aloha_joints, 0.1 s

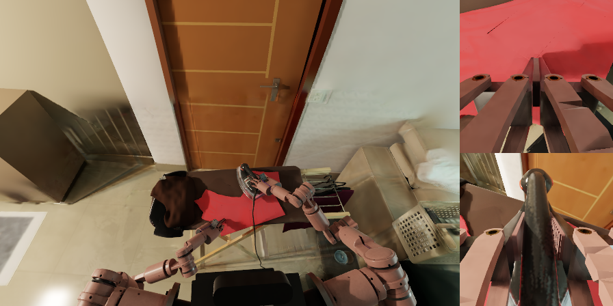R joints -58 81 75 -112 16 79 15, 553 -115 148, 74 37 -56, 45 -90 -1, 24. L joints -87 -96 160 -119 35 75 -38, 368 60 19, 58 -50 -64, -65 -76 0, 0. Camera -58 46 1129, 62 -4 -78, -7 -100 -1
[-1.525, -1.676, 2.790, -2.083, 0.615, 1.314, -0.668, 0.00, -1.010, 1.416, 1.314, -1.954, 0.280, 1.386, 0.270, 0.30]

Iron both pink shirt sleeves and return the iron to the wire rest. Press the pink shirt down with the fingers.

[-1.525, -1.676, 2.790, -2.083, 0.615, 1.314, -0.668, 0.00, -1.089, 1.276, 1.425, -2.043, 0.396, 1.390, 0.272, 0.00]
